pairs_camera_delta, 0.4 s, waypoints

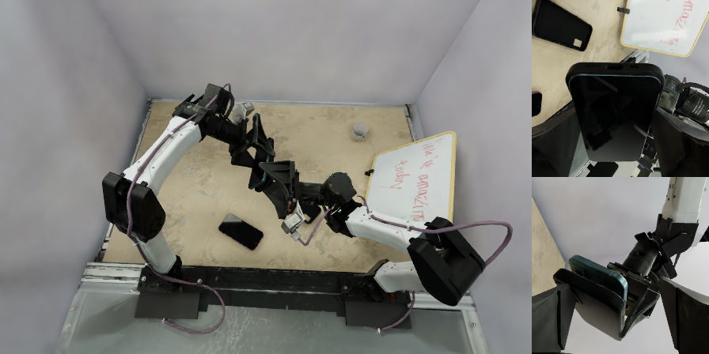R -10 0 719, -99 -9 -8, 11 -49 -86, 87. L -9 -54 780, 81 30 51, 59 -39 -71, 75. Camera 910, -1 -49 -87

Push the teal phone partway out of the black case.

R: position x=+28 y=+16 z=+19 rotation rx=-2.8 ry=+0.1 rz=+1.6 grip=-1 | L: position x=-4 y=-1 z=+3 rotation rx=-0.1 ry=-2.0 rz=-1.4 grip=-41
